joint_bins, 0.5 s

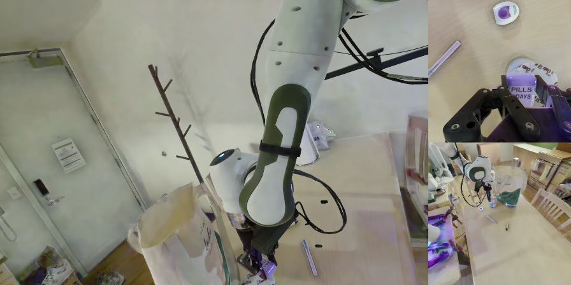R joints 16 22 -3 -128 1 151 34, 532 121 124, 0 0 -100, 36 93 0, 44. Camera 258 520 623, 56 -80 -24, -81 -46 -37

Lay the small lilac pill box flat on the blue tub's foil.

126 132 130 131 127 129 130 12
